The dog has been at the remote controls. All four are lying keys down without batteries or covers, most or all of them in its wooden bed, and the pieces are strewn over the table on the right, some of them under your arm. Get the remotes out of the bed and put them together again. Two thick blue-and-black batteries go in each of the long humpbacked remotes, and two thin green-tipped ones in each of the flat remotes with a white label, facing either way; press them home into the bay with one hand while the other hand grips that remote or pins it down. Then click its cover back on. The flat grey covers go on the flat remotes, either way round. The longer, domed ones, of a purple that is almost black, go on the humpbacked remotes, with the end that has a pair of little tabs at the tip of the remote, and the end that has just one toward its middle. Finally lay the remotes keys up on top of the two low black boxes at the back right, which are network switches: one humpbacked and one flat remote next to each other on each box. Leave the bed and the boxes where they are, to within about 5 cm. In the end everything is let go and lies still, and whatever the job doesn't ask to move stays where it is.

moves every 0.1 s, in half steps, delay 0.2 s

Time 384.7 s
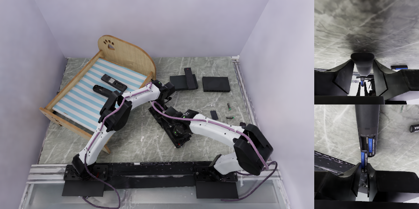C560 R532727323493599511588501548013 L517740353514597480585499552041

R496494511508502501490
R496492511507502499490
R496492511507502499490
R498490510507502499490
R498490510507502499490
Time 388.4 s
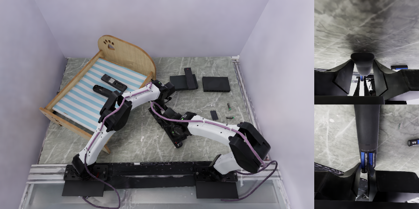C560 R529732328490598520588499547013 L517740353514597480585499552041

R496508508504500502505
R502508506
R507506499
R506506498
R506506498
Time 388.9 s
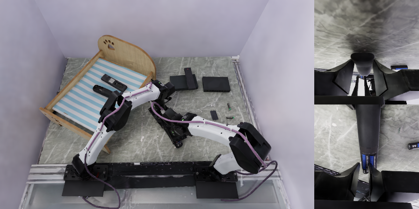C560 R528732329488597522588500547020 L517740353514597480585499552041

R509486492
R513466487
R508468488500492497500
R505472491499488498500
R499480493499488498500
R499486493496490498500
R498486491496494498500
R498486491496496498500
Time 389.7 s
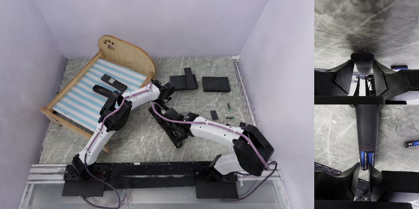C560 R529730329488596524587499550020 L517740353514597480585499552041

R498486491
R497486493
R495486494
R493486498
R493492498
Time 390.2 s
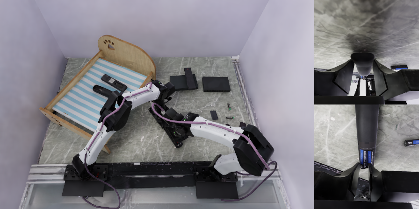C560 R530730328489597522586498551020 L517740353514597480585499552041

R497496497
hold
hold
hold
hold
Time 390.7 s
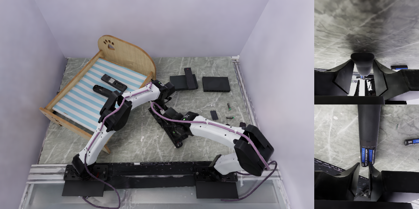C560 R529729328489597521585498552020 L517740353514597480585499552041

hold
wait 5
R497500503501500502489
R498500501501500502489
R498500501501500502492
hold
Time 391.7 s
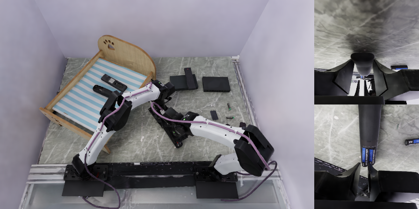C560 R529728328488597521585499552016 L517740353514597480585499552041

hold
hold
R505510496
R511518491
R516522487
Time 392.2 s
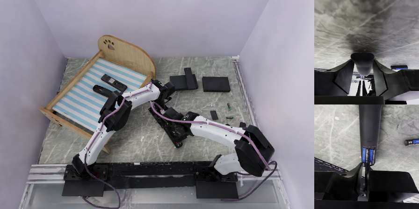C560 R529728328488597522585499552007 L517740353514597480585499552041

R522528480
R520532484496500495500
R517534489496502495500
R513534494497502493500
R515538496497502493500
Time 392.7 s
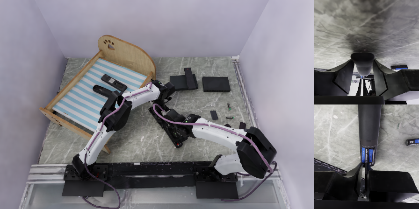C560 R530730327486596523585500552007 L517740353514597480585499552041

R515542496495502491500
R516546497497502490500
R516544497497502490500
R516540497498502491500
R515530496498502491500
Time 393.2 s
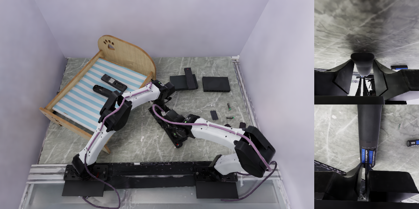C560 R530731327487597523585499552007 L517740353514597480585499552041

R515530496498502491500
R516530497498502491500
R516530497498502491500
R516530497498502491500
R516530497499502493500
R516530497499502493500
R515530496498502491500
R515530496498502491500
R516530497499502493500
R516530497498502494500
R516530497499502493500
R510500497499502496500
R504470499499500498500
R500442500
R518436522497516500540 L500490500
R537438542494534499540 L500478500
R564460551489546496540 L500480500
R580478549484554493515 L500480500
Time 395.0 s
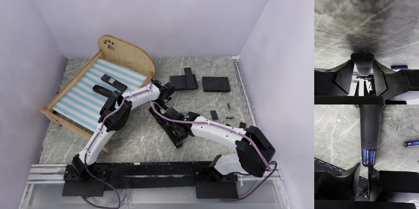C560 R529726330486596524586500550031 L517740353514597480585499552041

R579486541481554495511 L494480492500514500490
R576492537479554496500 L486480486500530500490
R576494534480554498500 L481480479500544500490
R576492531482554499500 L477482475500552500490
R578494527482554499500 L476486470497556500490
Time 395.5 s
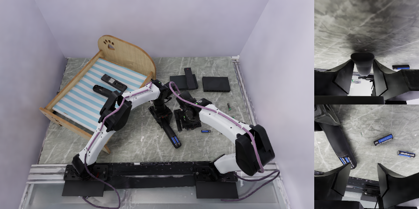C560 R543723343495597523598501519059 L516739353512597480588499547041

R581494524481556502500 L475492466497560503490
R582498519481556502500 L476494463495562504490
R582498513481556502500 L474494462495562504490
R583500508483554504500 L471492461494562502490
R583500505482554507500 L470490463494560502490
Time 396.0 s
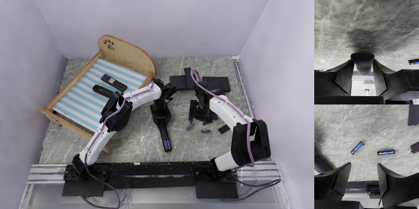C560 R559723351502598517599501483059 L512738351506598479598498519041

R587502499482556507500 L477496472494546502490
R587504497482556507500 L484502477495530504490
R585506491483556508500 L488506482495518504490
R584506486483554508500 L490508485494510505490
R583508482485554510500 L492508483494508505490
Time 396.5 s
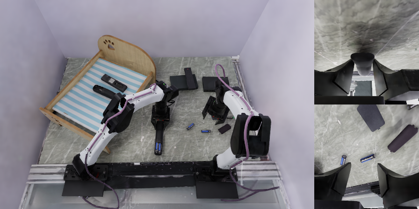C560 R577724354505599510587501450059 L509739348501598479600498493041

R579508480486552511500 L493506482493506503490
R552504479488540510500 L495504484494506502490
R542506479489534509500 L495504484494506502490
R536506478489530509500 L495504484495506504490
R535508480489530509500 L493504485494504505490
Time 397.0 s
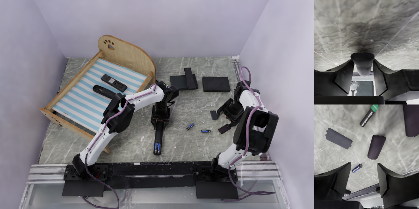C560 R595727353504600505566501425059 L509739348500598478600498491041

R535508480490528510500 L493504485494504505490
R523504484493522508500 L494504489495502504490
R508506491495514507500 L496500495497500503514
R499510496494508505500 L499498498500500500510
R496516495494506505500 L499498498500500500510
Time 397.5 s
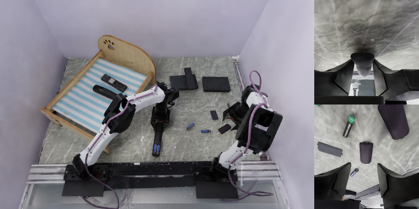C560 R601730350502600501555500416059 L508740346498597476599499489041

R495520494494506505500
R494520492495504504500
R494522489494504505500
R490522485492504506500
R489520480491504508500
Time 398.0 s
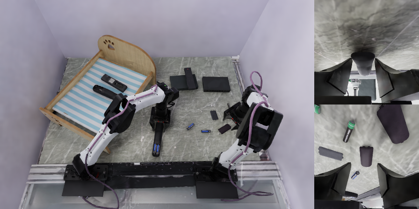C560 R602731352502600502554501416059 L508740345498597476599500489051

R488516479491504508500 L503498503
R488512479492504506500 L505498503
R488510479491504508500 L504496505
R487510477491504508500 L504496505
R488508479492504506500 L503498503
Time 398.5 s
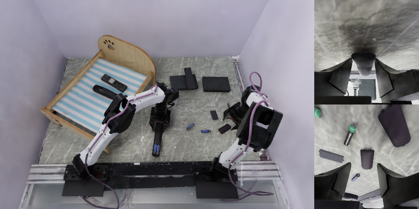C560 R602733352503600503554501416059 L508740345497597475599500489051

R491506482494504505500 L505496503
R493502488495502504500 L503498503
R497498493 L503498503
R497498497 L503498503
L504498502
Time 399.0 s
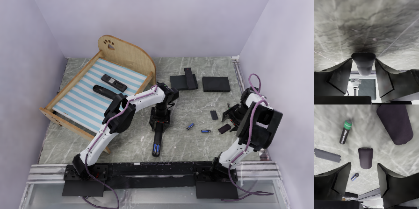C560 R601734351500600500553500415059 L508740345497597475599500489051

L503498503
L503496503
L501496502
L501496502
hold
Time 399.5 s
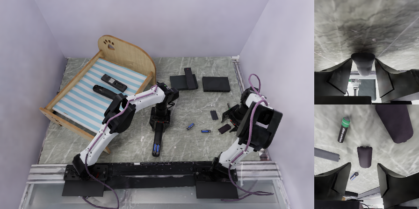C560 R601734350500600499553500415059 L508740345498597476599500489051

R503498503 L501496502
R503498503
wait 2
R503512503 L501498502500498500460
R503526503 L501496502500498500460
R503536503 L501498502500498500460
R501542502 L501498502500500500460
R502536499 L501498502500500500460
R503530497500500497500
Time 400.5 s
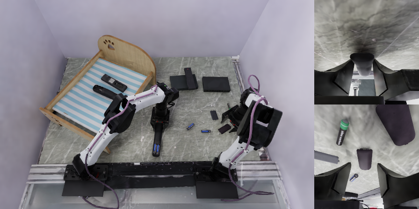C560 R601737350499600498553499415059 L508740345498597476599500489041

R504520499
R502514499
R500512497
R500512497
R502512496500500497460 L497500497
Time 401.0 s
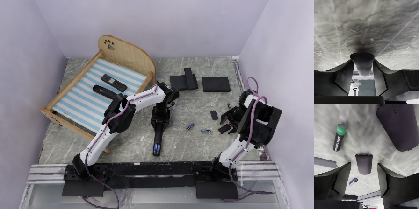C560 R601740350499600498553499415059 L509740346498597476599499489041

R502512496500500497460 L497502497
R502512496500498497460 L497500497
R503512497500500497469 L496502495
R503512497500500497469 L496502495
R503512497500500497469 L496502498
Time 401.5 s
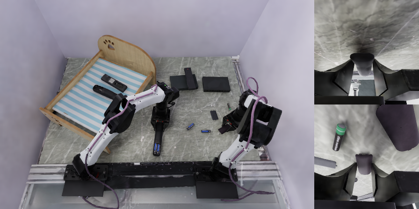C560 R601740350499600498553499415032 L509740346499597477599499489041

R502482499 L497502497
R501452502502500499490 L497502497
R501432502
R474424500504492499490
R449422500506482498490
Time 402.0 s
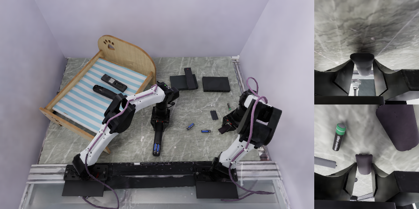C560 R600739349499600497553499415032 L508739346498597476599499489041

R428432496506476498490
R411446485502470499490
R408458472498472501490
R411466459496472501490
R412468455496472501490
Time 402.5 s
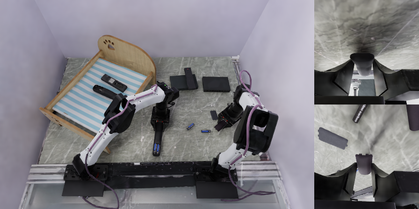C560 R590730350500600502563501423032 L508739346498597476599499489041

R412468455497470503490
R421470456498472501490
R421470456496470501490
R420470454496468501490
R431474458496472501490
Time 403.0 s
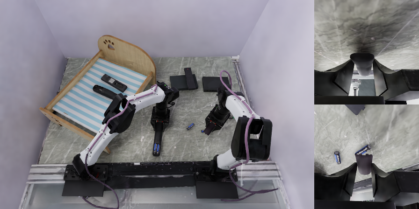C560 R573727345500600501578501438032 L508739346498597476599499489041

R428476455497470500490
R425476455497470500490
R437478460497474500490
R463482470497438500490
R491484482499406498490
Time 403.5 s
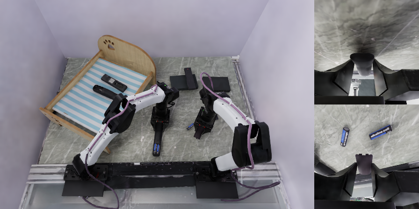C560 R558725339500600501591501458032 L508740346498597476599500489041

R501484489499368498490
R499484493499346498490
R502482499499336498490
R502480506502332499490
R502478509502328499490
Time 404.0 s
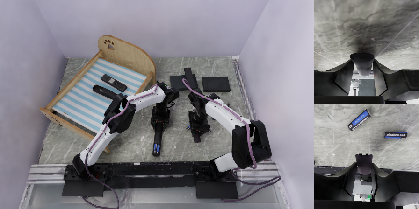C560 R555725335501600499599499516032 L508740346498597476599500489041

R500478510503326500490
R502478509503326500490
R504478505502326499490
R507482499500326497490
R506484495499326496490
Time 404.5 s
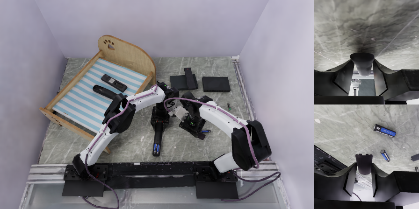C560 R554724336501600502542498591032 L508740346498597476599500489041

R505486496499326496490
R503488495499324496490
R472486487499356496490
R441486478496388495490
R427486474495422497490
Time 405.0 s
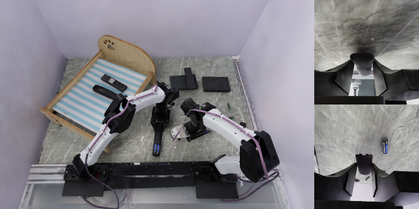C560 R555723336499600504448496586032 L508740346498597476599500489041

R422486473496444498490
R420482477497456500490
R410476480498460501490
R406476478500464503490
R406478476500466503490
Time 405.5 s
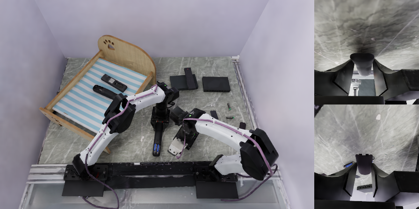C560 R544724332500600502416499555032 L508740345498597476599500489041

R405480474500468503490
R429480482501480504490
R428482481501482504490
R424482476499482506490
R407480467499476506490
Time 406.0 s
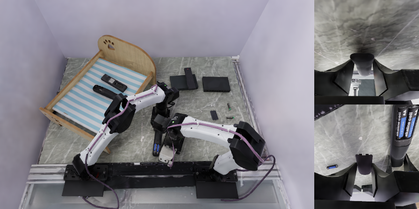C560 R527724326501600502406501533032 L508740345498597476599500489041

R426482475499482506490
R433484471499484506490
R442486472499486506490
R438486468499484506490
R439486469499486506490
